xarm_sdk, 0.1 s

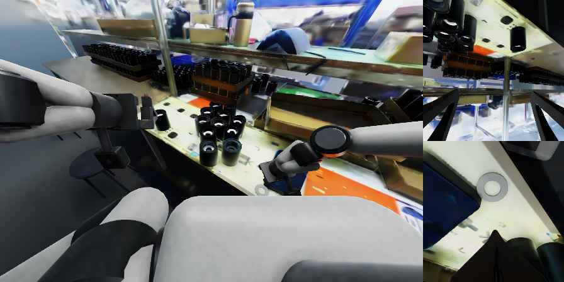R 284 -154 101, 20 4 -98, -24 97 -1, 0. L 322 253 361, 78 2 -63, -2 100 0, 89. Base. Camera 62 58 537, 69 1 -72, 0 -100 -1
right.set_servo_cartesian([284.0, -153.9, 101.4, -179.4, 11.6, -165.8])
right.set_gripper_position(0)
left.set_servo_cartesian([321.7, 253.4, 361.4, 180.0, 51.1, -178.6])
left.set_gripper_position(841)
base.move(0.0, 0.0, 0.0)

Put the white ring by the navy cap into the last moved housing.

right.set_servo_cartesian([275.8, -160.4, 93.7, -179.2, 6.7, -165.4])
